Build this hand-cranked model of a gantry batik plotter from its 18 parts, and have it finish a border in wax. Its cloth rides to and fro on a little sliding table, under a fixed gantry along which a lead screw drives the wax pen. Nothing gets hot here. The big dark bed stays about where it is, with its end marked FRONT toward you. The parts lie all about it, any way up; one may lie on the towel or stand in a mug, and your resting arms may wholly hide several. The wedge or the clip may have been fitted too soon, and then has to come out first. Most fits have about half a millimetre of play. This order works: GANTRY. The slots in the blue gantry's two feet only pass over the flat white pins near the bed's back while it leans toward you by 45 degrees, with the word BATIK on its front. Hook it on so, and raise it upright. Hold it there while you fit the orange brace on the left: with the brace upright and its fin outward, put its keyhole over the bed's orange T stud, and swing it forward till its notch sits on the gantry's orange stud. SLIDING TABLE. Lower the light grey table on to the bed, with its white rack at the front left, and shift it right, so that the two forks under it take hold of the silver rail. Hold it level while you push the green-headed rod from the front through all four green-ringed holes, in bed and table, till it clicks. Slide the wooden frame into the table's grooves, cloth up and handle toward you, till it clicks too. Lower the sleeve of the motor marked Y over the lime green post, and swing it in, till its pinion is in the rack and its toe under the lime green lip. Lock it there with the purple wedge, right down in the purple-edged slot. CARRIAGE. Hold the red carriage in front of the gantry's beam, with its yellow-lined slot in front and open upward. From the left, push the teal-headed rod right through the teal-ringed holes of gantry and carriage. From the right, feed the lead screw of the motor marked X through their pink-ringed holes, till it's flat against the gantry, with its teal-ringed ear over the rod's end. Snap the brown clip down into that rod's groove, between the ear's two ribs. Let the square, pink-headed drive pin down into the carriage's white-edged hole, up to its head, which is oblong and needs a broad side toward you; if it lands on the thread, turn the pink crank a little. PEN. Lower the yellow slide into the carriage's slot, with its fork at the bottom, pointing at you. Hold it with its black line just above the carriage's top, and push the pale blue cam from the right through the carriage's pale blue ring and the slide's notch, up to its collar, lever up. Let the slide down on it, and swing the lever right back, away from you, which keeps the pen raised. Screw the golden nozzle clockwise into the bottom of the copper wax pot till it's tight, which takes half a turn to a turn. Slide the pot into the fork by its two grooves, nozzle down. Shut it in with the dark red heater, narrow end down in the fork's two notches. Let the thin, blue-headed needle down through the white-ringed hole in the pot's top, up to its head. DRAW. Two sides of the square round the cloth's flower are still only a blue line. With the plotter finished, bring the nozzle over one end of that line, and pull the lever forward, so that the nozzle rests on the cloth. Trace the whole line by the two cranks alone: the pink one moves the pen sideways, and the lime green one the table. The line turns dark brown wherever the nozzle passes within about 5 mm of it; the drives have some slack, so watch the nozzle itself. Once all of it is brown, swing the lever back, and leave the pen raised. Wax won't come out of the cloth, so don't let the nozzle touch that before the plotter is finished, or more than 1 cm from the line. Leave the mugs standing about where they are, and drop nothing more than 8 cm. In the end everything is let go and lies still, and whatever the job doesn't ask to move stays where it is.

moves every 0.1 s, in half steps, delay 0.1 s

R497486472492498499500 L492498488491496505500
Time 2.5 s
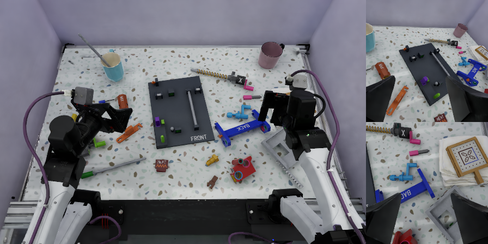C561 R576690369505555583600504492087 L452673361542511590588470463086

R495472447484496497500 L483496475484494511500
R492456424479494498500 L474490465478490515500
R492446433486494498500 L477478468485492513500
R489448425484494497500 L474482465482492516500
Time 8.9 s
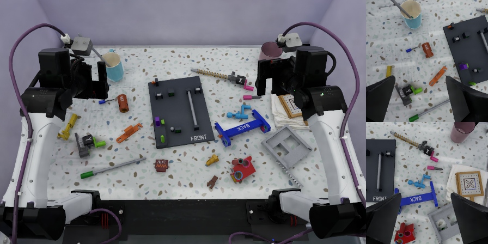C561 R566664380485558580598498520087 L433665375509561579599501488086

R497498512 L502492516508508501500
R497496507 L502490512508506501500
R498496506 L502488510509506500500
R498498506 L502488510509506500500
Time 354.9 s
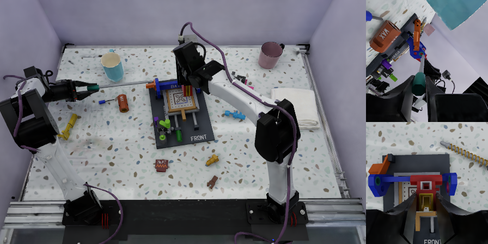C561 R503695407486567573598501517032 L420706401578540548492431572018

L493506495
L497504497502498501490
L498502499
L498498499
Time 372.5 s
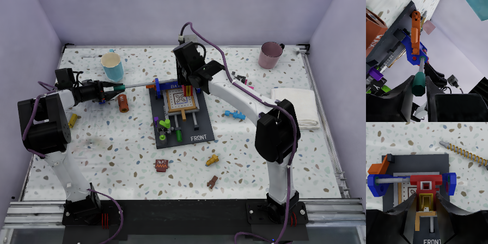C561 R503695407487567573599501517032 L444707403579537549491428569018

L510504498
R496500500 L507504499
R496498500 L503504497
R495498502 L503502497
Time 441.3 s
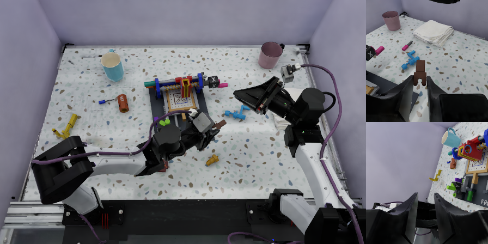C561 R539663367422502563527592529030 L528690353582506557557503418021

R501508498496500500500 L491358535528490466490
R501510498 L491356540529490464490
R501510498 L490358539529490464490
R501512498 L490360537528490466490
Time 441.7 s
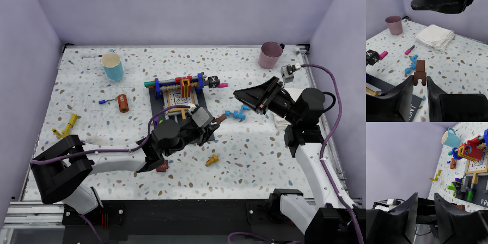C561 R539663367422502563527592529030 L528687356582504557557503418021

R501514498493500501500 L490366533528490466490
R501514498493500501500 L492364534528490466490
R501516498493498501500 L489366535528488466490
R502516496493500501500 L489370535527488468490
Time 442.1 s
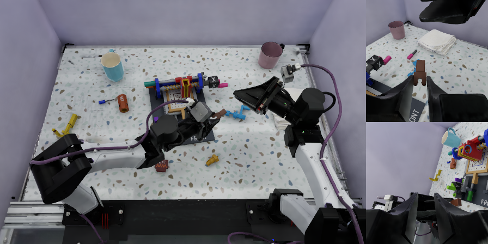C561 R539663367422502563527592529030 L528684358582501557557503418021

R502518496493500501500 L489374535527490468490
R501518498492500503500 L489374535527490468490
R502520496490500502500 L489380530526490470490
R502518496492500503500 L491382525526490470490
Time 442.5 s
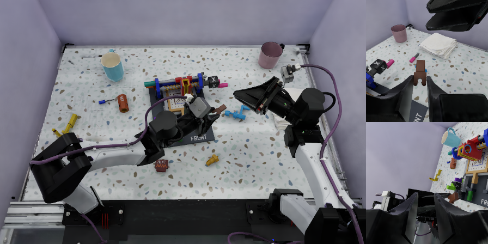C561 R539663366422503563527592529030 L527682361582500557557503418021

R501514498493500501500 L492384518526490470490
R501514498493500501500 L492386518525488472490
R501514498493500501500 L489386519525488472490
R501514498493500501500 L489384519525488472490
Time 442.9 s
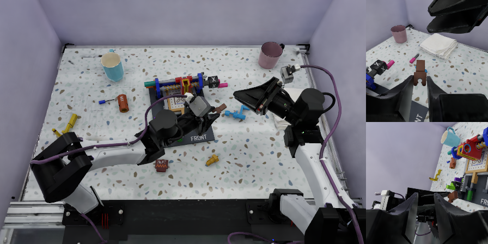C561 R539664366422503563527592528030 L528680361582498557557503418021

R501512498493500501500 L489390515525490472490
R501506498 L488406512522490475490
L486426507516492479490
L489444504512496483490
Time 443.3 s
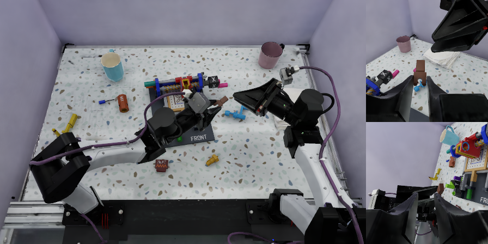C561 R539665366422504563526593526030 L528672363580489559560505420021

L495464502507498488490
L498484499504500495490
hold
L503508499
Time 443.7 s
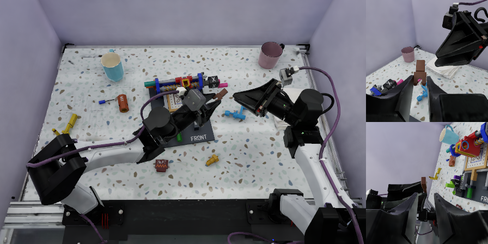C561 R539665366422505563526593526030 L527667364578481560562505421021

L503510499
L503510499
L503510499
L503510499
L503510499
L503510499
L502508501
L502508501
R485482515512502497506 L502508501
R468466528524506491506 L503506499
R457470529521504492505 L502504501
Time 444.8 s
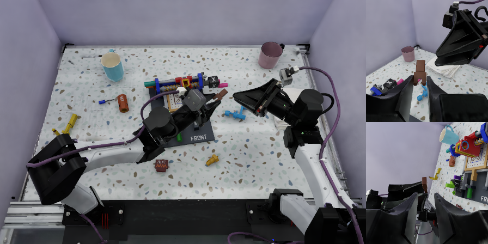C561 R538665367423505563527593526035 L527667364578482560562505421021

R458472527518502493500 L500504500
R468480523515502496500
R474486519512502497500
R480484515512500497500
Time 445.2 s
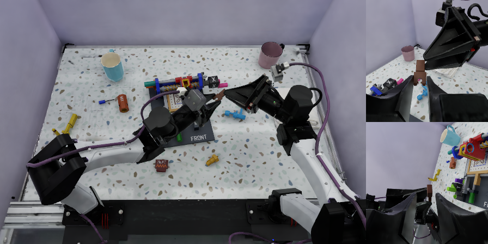C561 R532665369422505563529592528035 L527667364578483560562505421021

R486486511512500498500
R492488509510500498500
R493494506507500499500
R494500504
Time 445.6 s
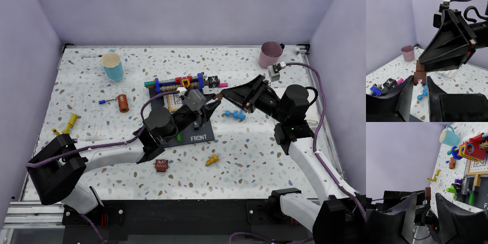C561 R531665369423505563529592528035 L527667364578483560562505421021

R494500504
R494500504
R494502504
R494502504
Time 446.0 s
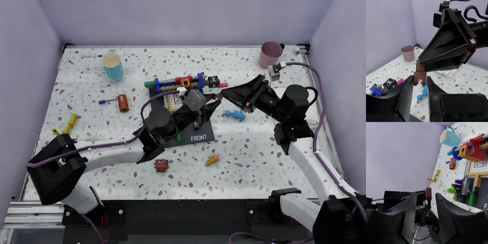C561 R531665369423505563529591529035 L527667364578483560561505421021

R494504504
R495504502
R497504501
hold
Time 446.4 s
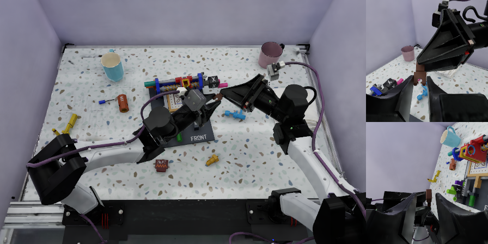C561 R530665370422504563529591530035 L527667364578483560561505421021

hold
hold
hold
R500502500497500501465
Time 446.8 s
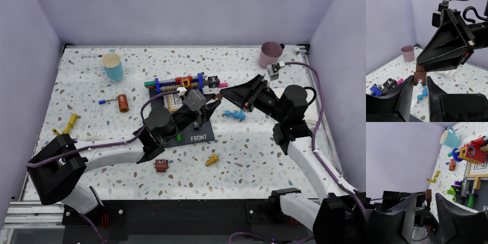C561 R530665370422504563529590531035 L527667364578483560561505421021

R500500500497500501465
R500500500497500501477
R499498497497498501492 L501506498
R499498497497500501492 L503506499
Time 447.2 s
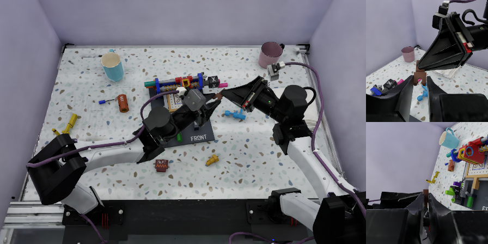C561 R531666370423504564530591530009 L527667364578482560562505421021

R499498497497500501492 L503504499
L501506498
L501506498
L503506499
L501504498
L500504500
R499496497 L499504502
R499496497
R499494497
R498494499
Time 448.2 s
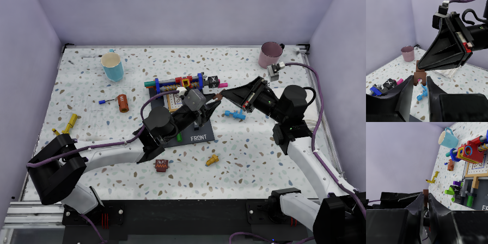C561 R531666370423505564530591529009 L527667364578482560561505421021

R498494499
R498494499
R498494499
R498494499
R498494499 L500502500500500500540
R498494499 L500502500500500500540
R498494499 L500500500500500500540
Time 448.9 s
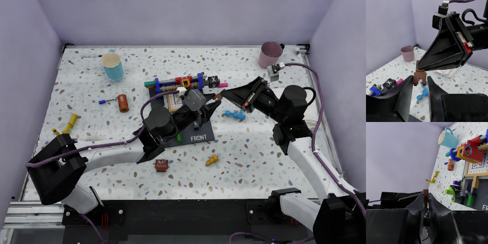C561 R530666370423505563529591528009 L527668364578483560561505421057

R504494502 L500498500501500498513
R505496504 L499494497501500498509
R505498504 L499494497501500498506
R505498504 L498494499
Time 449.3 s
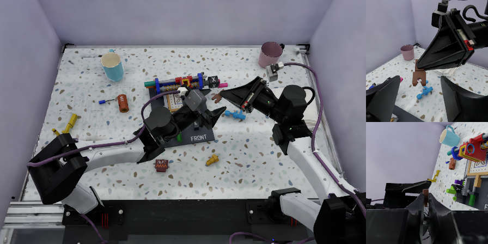C561 R530666370423505563529591528009 L527668364578484560561505421069

R505498504 L498494499
R503498503 L498494499
R507506509504504495492 L498496499
R511512516505510489492 L497500501500500500500
R509518534510516476492 L479500478
R506522555514522463492 L459500454500502500500
R506522551512520468492 L460494456
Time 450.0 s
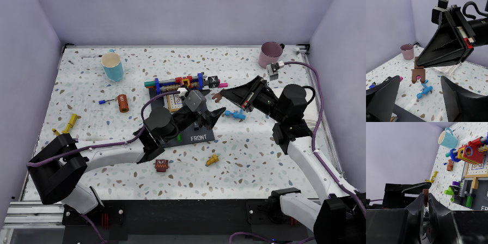C561 R530664373426507567538586533009 L523671361579486560561505421069

R499538556510520463492 L453478477501498492500
R499550558509522458492 L450480504500496489500
R495548561508522456492 L449524528495492496500
R496544559510522456492 L450542546492490499500
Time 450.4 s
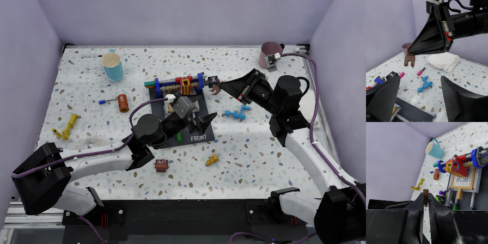C561 R529667380431513572552578535009 L517671361577484562563504423069

R500540555510522461492 L461546550492490499500
R504536541507518468492 L479536532494496499500
R503536543507518468492 L479542534493494501500
R502534545508520466492 L471540537494494499500
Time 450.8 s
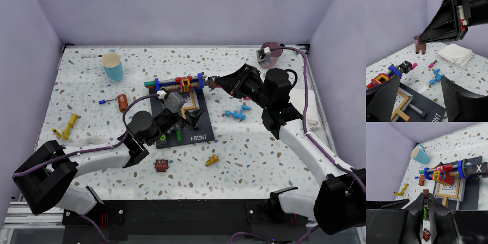C561 R528670386439519577565568535009 L511678368573489568568503427069

R497532547511520465492 L465540546494492498500
R497532551512520464492 L460550552491490500500
R498528554513522464492 L463550549493490501500
R500520555515520465492 L465544546494492499500
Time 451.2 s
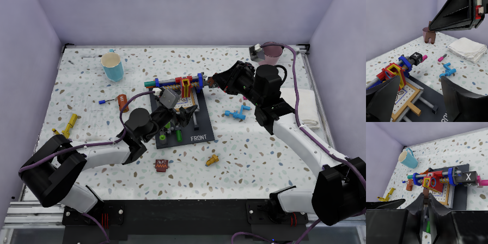C561 R526673393448523582577554534009 L503687377567494574574503433069

R500520555516522463492 L463542554494490499500
R500520555518522464492 L463538560494488499500
R499518552517520466492 L468528558496490498500
R497520557519522462492 L484508541500494496500
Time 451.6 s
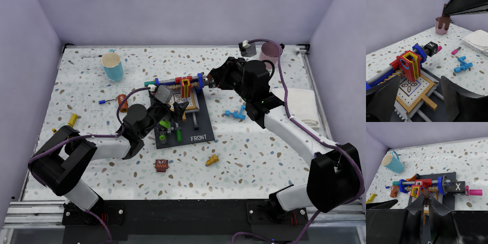C561 R524676399456525586586541531009 L496696385561500579579502439069

R496520564521524457492 L500484524503500493500
R494520569523526453492 L510468511506504492500
R496522570522528450492 L512466507507504490500
R491520570522528455492 L510470507506502492500
